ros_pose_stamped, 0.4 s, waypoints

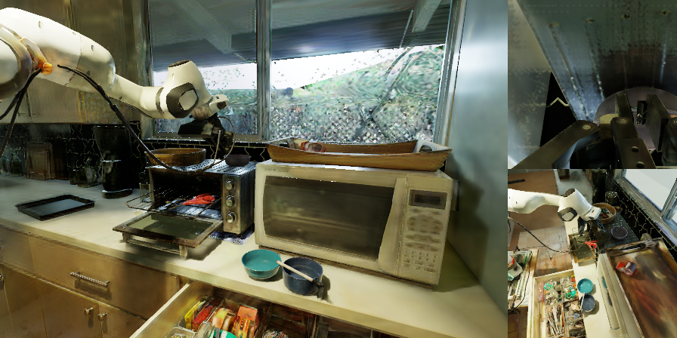R 798 -42 328, 59 -3 -81, 3 100 -2, 17. Camera 37 -594 433, 86 48 -18, 49 -87 0
pose: {position: {x: 0.7982, y: -0.0423, z: 0.3284}, orientation: {x: 0.011, y: 0.951, z: -0.012, w: 0.310}}
gripper: {position: 0.0170}

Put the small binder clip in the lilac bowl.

pose: {position: {x: 0.8841, y: -0.0203, z: 0.3308}, orientation: {x: 0.007, y: 0.946, z: -0.006, w: 0.325}}
gripper: {position: 0.0000}
